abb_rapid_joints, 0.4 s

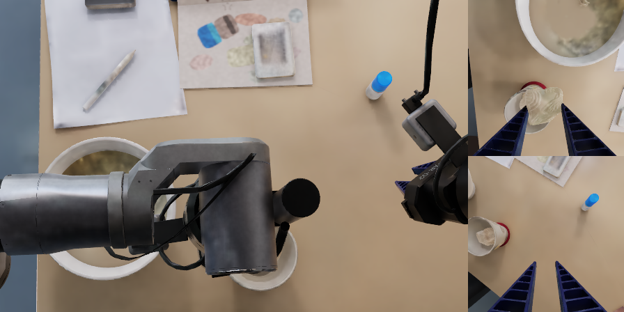R joints -21 -70 6 -120 -80 83 -86, 350 -269 212, 25 32 -91, 57 -82 -13, 29. L joints -89 25 -74 -94 82 93 -95, 300 -10 169, -2 17 -99, 100 10 0, 47. Camera 250 -37 1031, 17 -1 -99, -5 -100 0
T_ROB_R: MoveAbsJ [-20.5,-69.5,5.7,-119.7,-80.0,83.3,-86.3], vmax, fine, tool0;
T_ROB_R: g_MoveTo 29.0;
T_ROB_L: MoveAbsJ [-88.6,25.2,-74.3,-93.7,81.7,92.7,-95.5], vmax, fine, tool0;
T_ROB_L: g_MoveTo 47.3;

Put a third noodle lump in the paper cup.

T_ROB_R: g_MoveTo 29.5;
T_ROB_L: MoveAbsJ [-92.4,16.6,-77.6,-88.8,83.4,90.4,-99.9], vmax, fine, tool0;
T_ROB_L: g_MoveTo 34.3;
